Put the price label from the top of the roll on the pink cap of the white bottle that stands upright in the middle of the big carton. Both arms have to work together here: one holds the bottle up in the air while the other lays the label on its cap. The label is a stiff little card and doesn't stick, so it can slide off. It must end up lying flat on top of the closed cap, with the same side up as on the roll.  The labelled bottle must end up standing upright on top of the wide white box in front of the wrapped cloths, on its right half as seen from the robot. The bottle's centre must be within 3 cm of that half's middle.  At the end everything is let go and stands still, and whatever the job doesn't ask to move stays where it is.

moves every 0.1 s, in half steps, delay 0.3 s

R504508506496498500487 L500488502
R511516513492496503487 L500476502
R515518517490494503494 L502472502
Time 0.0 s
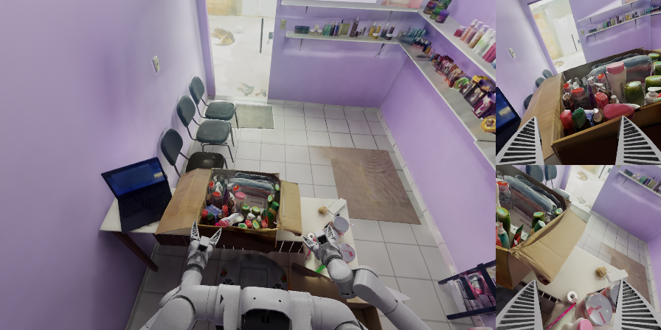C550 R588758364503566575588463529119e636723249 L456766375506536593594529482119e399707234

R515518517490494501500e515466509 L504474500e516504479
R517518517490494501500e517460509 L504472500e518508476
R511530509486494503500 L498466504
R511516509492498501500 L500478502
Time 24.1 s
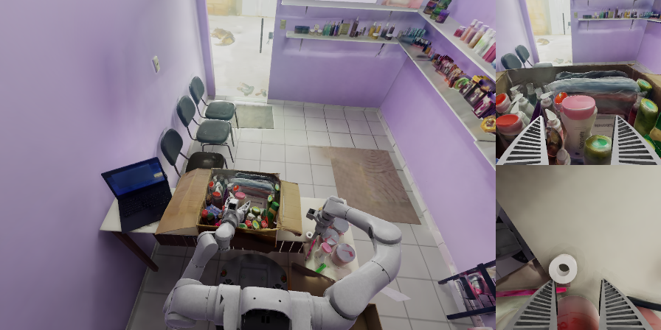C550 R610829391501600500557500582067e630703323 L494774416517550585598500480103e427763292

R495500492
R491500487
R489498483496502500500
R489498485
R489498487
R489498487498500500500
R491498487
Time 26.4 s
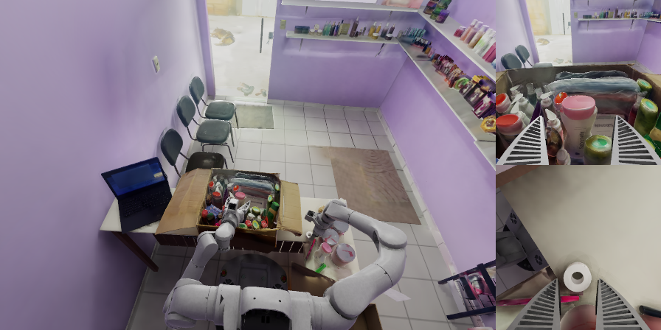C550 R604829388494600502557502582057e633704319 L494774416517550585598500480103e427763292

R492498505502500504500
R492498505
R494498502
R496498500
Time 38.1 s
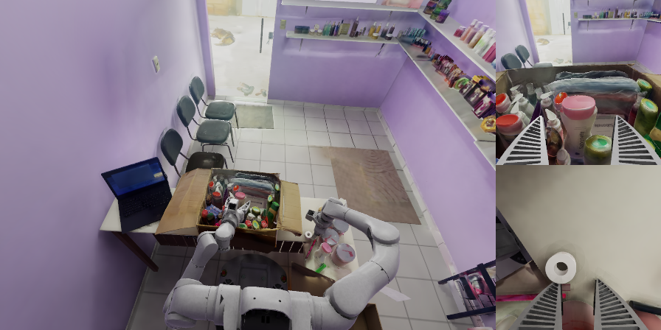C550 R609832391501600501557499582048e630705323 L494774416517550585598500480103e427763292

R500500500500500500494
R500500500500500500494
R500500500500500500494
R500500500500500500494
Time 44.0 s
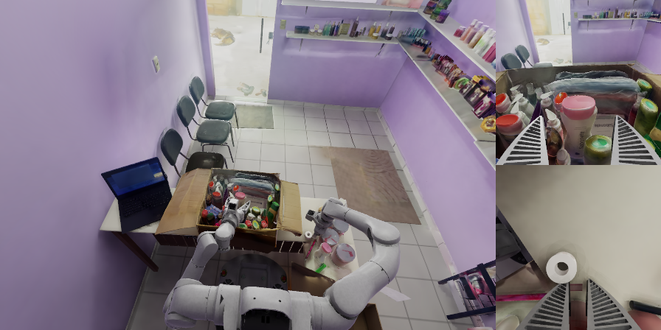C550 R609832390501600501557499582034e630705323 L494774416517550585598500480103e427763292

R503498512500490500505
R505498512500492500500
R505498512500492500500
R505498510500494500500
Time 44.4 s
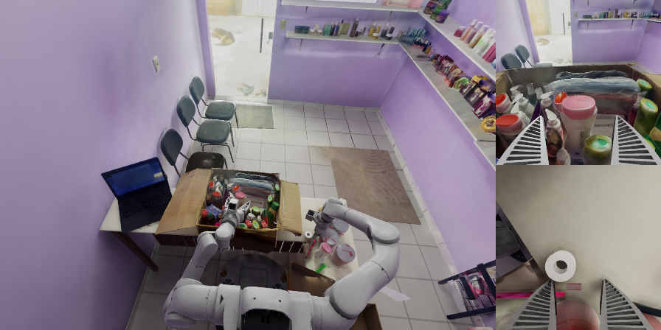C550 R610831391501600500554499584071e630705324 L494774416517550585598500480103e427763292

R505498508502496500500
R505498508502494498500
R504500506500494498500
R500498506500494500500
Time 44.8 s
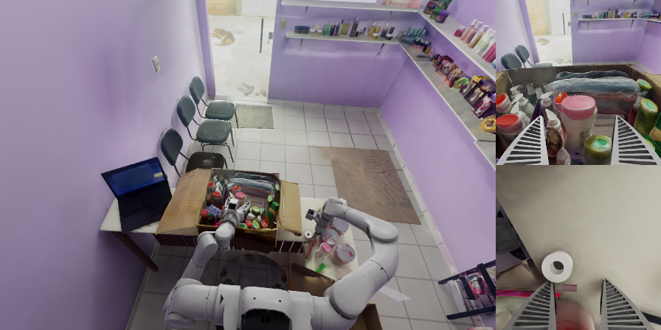C550 R610831393501600500550500587071e629704324 L494774416517550585598500480103e427763292

R505498508
R505498508500496500500
R507500507500494500500
R505500508
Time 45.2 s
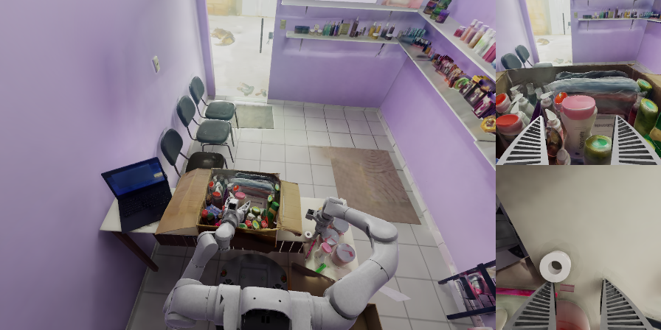C550 R610831394501600500547499588071e629704325 L494774416517550585598500480103e427763292

R504498506500496498500
R504498504
R502500504
R504502504
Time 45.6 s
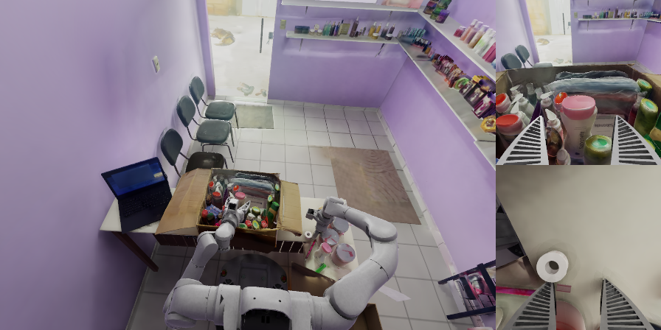C550 R611832395501600500544500590071e629704325 L494774416517550585598500480103e427763292

R504504502
R502504500
hold
hold
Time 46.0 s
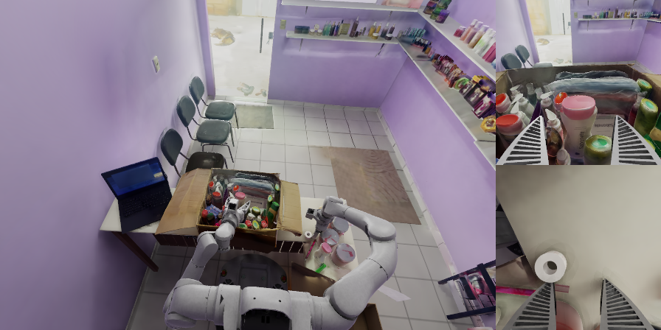C550 R611832395501600500543499590071e628704326 L494774416517550585598500480103e427763292

hold
hold
hold
R502502500
hold
hold
hold
hold
hold
hold
hold
hold
hold
hold
R500498500
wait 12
R502502500
R502502500
R500502500
hold
hold
hold
hold
hold
R500500500500498502495
R500500500500498502495
R502498500500500500494
R500498500500500500494
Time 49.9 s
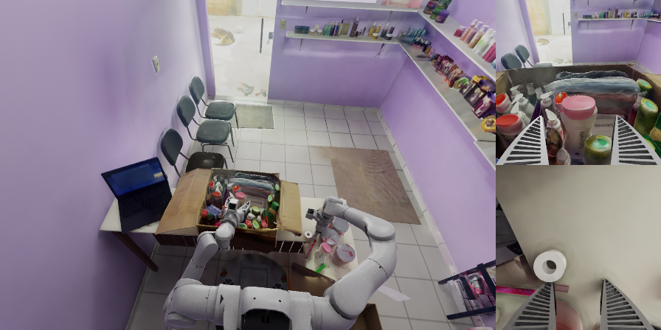C550 R611832395501600500543499590070e628704326 L494774416517550585598500480103e427763292

R500498500500500500494
R500498500500500500494
R500500500500500500494
R500500500500500500494
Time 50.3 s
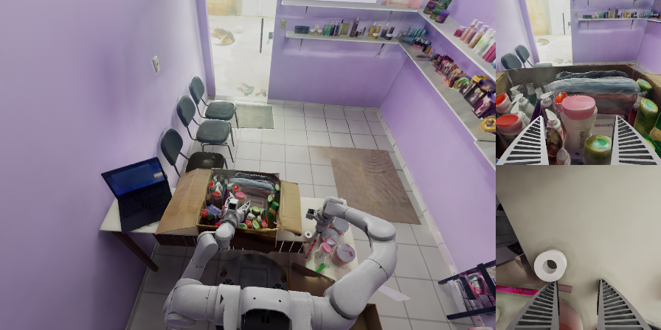C550 R611832395501600500543500590060e628704325 L494774416517550585598500480103e427763292

R500500500500500500494
R500500500500500500494
R500500500500500500494
R500500500500500500494
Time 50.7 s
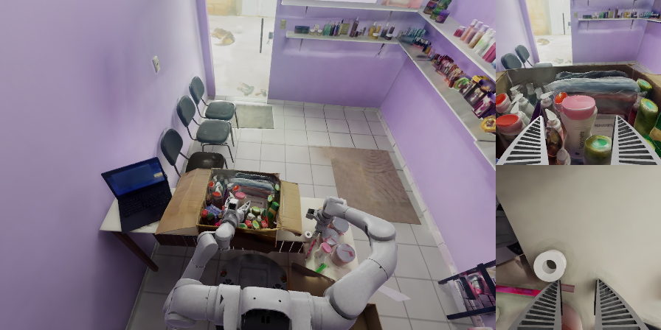C550 R611832395501600500543499590050e628704325 L494774416517550585598500480103e427763292

R500500500500500500494
R500500500500500500494
R500500500500500500494
R500500500500500500494
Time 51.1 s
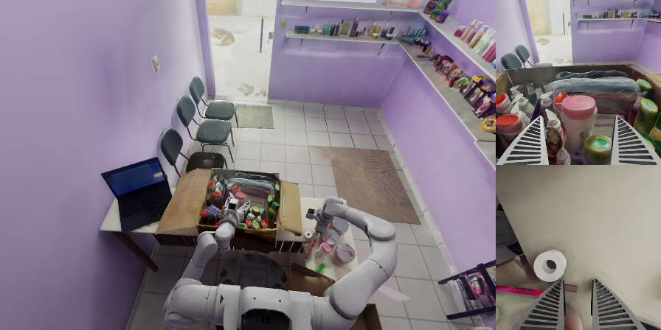C550 R611832395501600500543499590040e628704325 L494774416517550585598500480103e427763292

R500500500500500500494
R500500500500500500494
R500500500500500500494
hold
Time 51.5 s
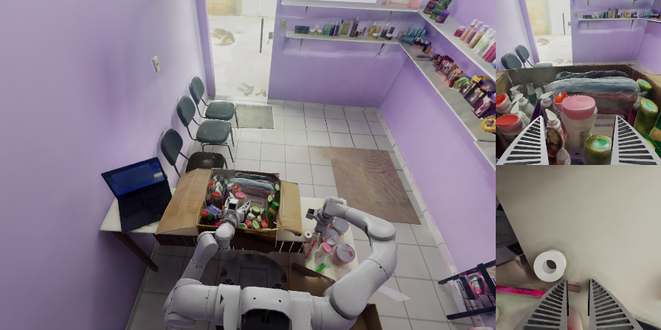C550 R611832395501600500543499590030e628704325 L494774416517550585598500480103e427763292

hold
hold
hold
hold
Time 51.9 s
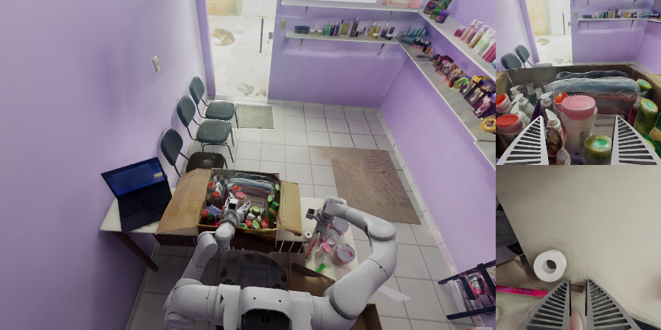C550 R611832395501600500543499590023e628704325 L494774416517550585598500480103e427763292

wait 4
R498496500
R496490502
R500492498498506494505
R504496496493510491505
R502498498491512491500
R500500498496508494500
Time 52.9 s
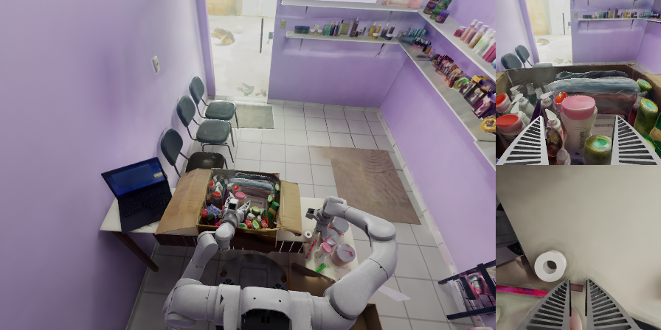C550 R612831395502600500543499590024e628704326 L494774416517550585598500480103e427763292

R500502496496506496500
R500500494494508495500
R500500496493510493500
R500500496493510493500
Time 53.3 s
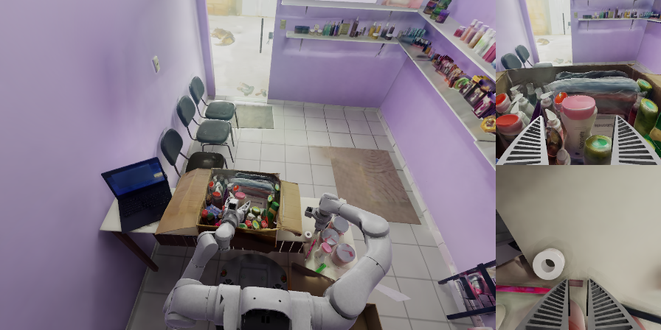C550 R613830395507600495549500587027e624704330 L494774416517550585598500480103e427763292

R500502496496506496500
R498502496496506496500
R500502494494508495500
R500500496493510493500
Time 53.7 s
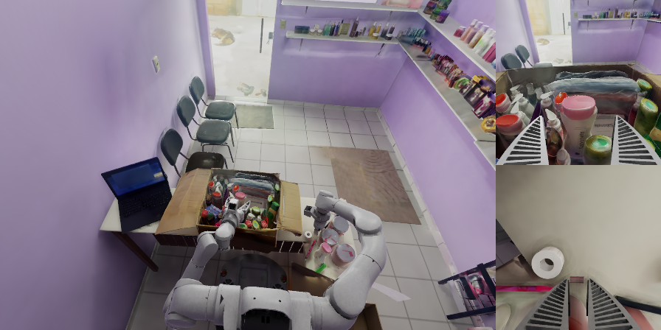C550 R613830394512599491554501584027e620705334 L494774416517550585598500480103e427763292

R500500496493510493500
R496502496496506496500
R496506496
R498506496
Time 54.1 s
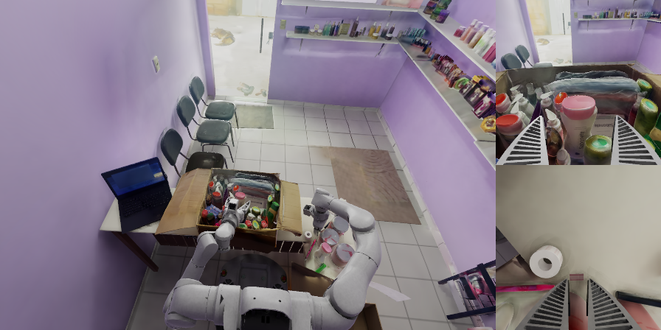C550 R614830393516598486559502581027e616706337 L494774416517550585598500480103e427763292

R498506498
R496504500
R494502500
R494502500
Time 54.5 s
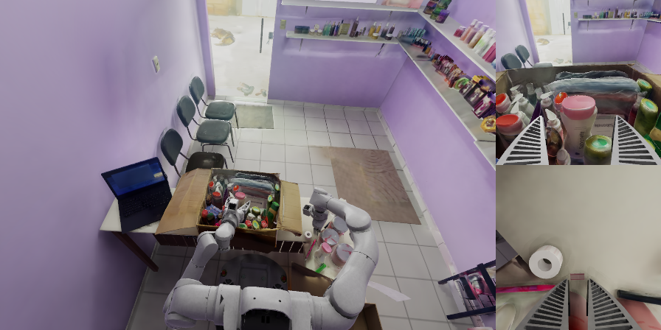C550 R614830393517597485560502580027e614707338 L494774416517550585598500480103e427763292

R496502500
hold
hold
hold
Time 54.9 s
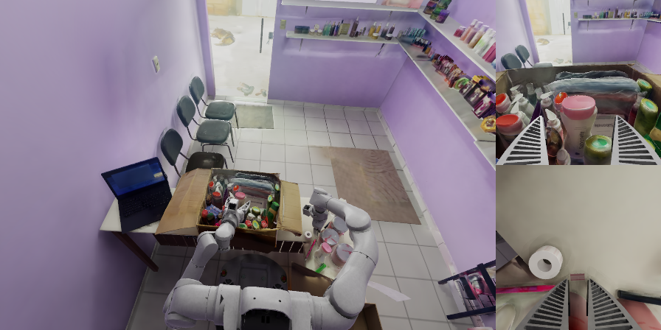C550 R614831393517597485560502580027e614708338 L494774416517550585598500480103e427763292

hold
hold
R498500500500496500500
R496502500500492500500
R500502502500492498500
R502500502
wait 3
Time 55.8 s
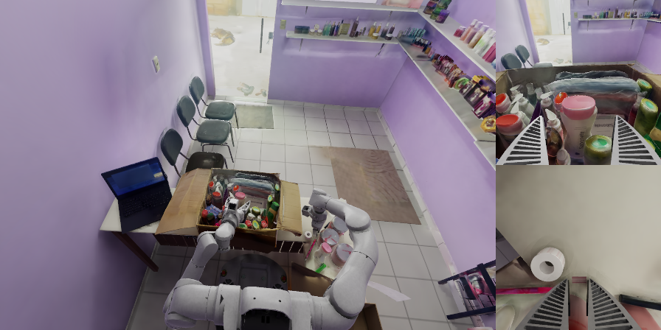C550 R613831393517597485558502582027e614708338 L494774416517550585598500480103e427763292

hold
hold
hold
R502502500
hold
hold
hold
hold
hold
hold
R500502500
hold
hold
hold
hold
hold
R500502500
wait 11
R500502500
hold
hold
hold
hold
R500502500500500500495
R500502500500500500495
hold
hold
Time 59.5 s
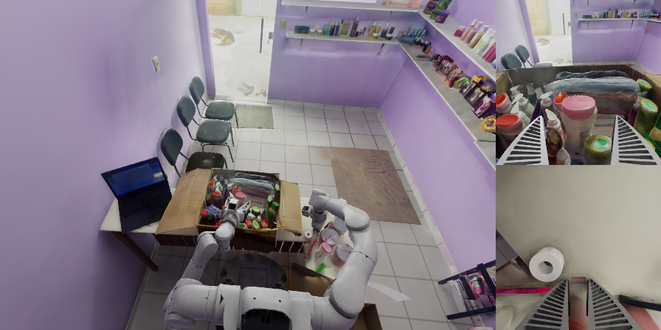C550 R614832393518597485557502582026e614708338 L494774416517550585598500480103e427763292

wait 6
R498500498500500502491
R498500498500500502491
hold
hold
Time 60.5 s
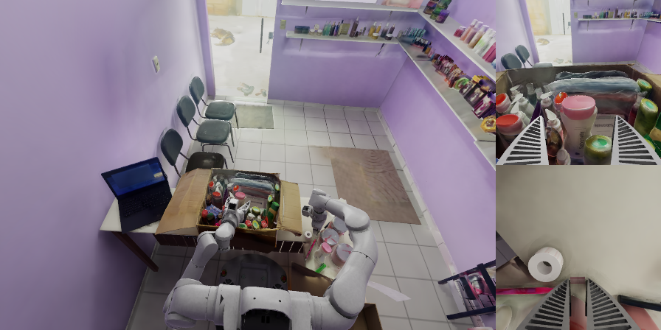C550 R614832393518597485557502582021e614708338 L494774416517550585598500480103e427763292

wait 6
R498494498
R496488498
R500490500
R502494498
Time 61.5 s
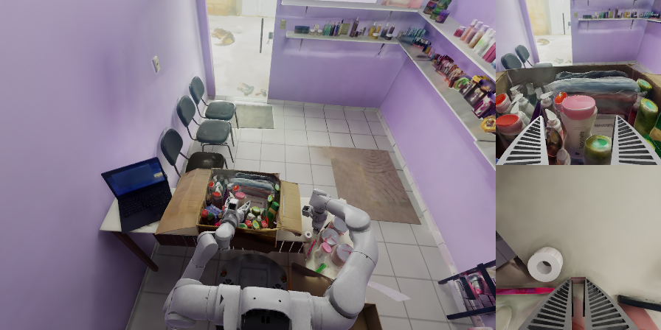C550 R614832393517597486557502582016e614708338 L494774416517550585598500480103e427763292

R502498498
R502498498
R502498498
R504498498
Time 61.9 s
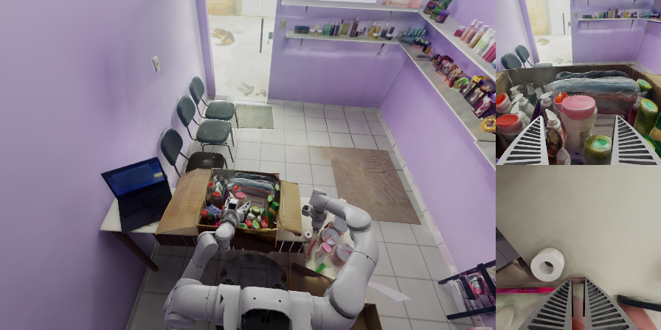C550 R613831393517598486557502582016e614707338 L494774416517550585598500480103e427763292

R504498498
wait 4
R498488502 L500500502
R497478506502500502500 L500502504
R495472510504500504500 L500504504
R497470510 L500502506
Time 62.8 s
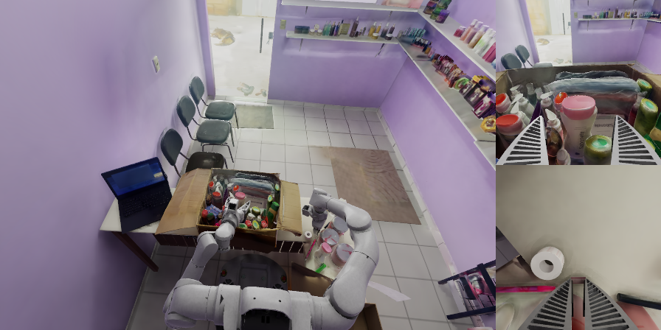C550 R613830393517597485557502582016e615707338 L494774416517550585598500480103e427763292

R495468512504500504500 L502502506
R495470510504500506500 L502502506
R495474510 L500502506
R493474509502500504500 L500502506
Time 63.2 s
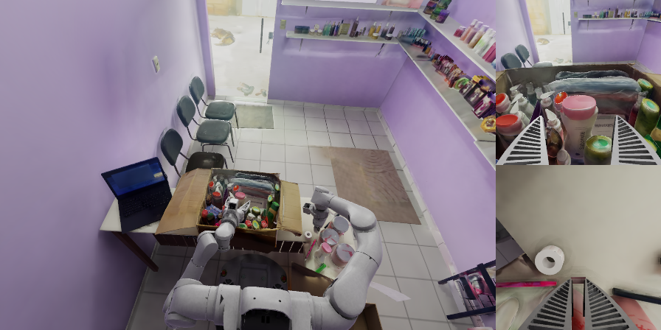C550 R613825394515598487557502582016e617703337 L494774416517550585598500480103e427763293

R491472507502500504500 L502502506
R495470506502500504500 L502502506
R495468506504500504500 L501502508
R495468506504500504500 L501502508
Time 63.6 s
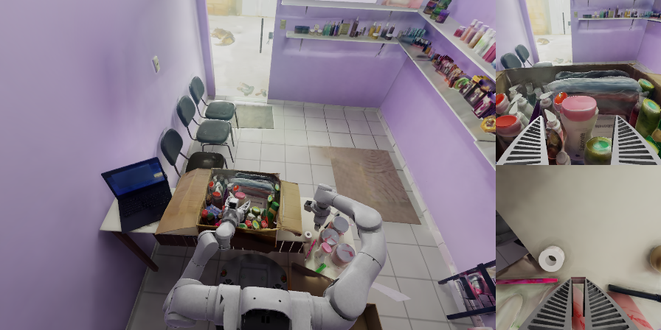C550 R612820395513599489558502582016e619700336 L494775417517550585598500480103e427762293

R495468506502500504500 L502502506
R495472506502498504500 L502502504
R496474504504498504500 L500502506
R498472504 L500502506
